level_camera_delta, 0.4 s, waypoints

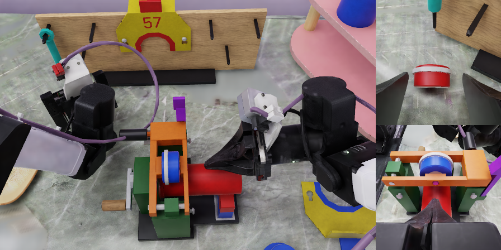R 35 540 248, -99 16 -4, -4 1 100, 0. L -252 660 465, -49 23 84, 86 0 51, 79. Camera 706, -1 86 51, 100 1 0

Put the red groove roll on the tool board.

R500500500500500500500 L496511497498500500501
